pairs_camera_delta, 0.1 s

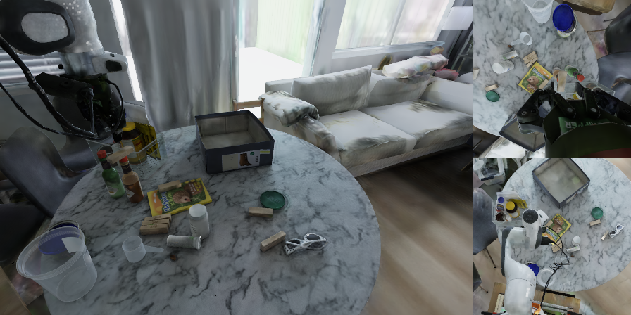R -342 -59 623, -3 81 58, -91 -26 31, 57. Camera 567, 0 -82 -57

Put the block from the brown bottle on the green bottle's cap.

position x=+4 y=-3 z=+12 rotation rx=-0.3 ry=+1.0 rz=-1.0
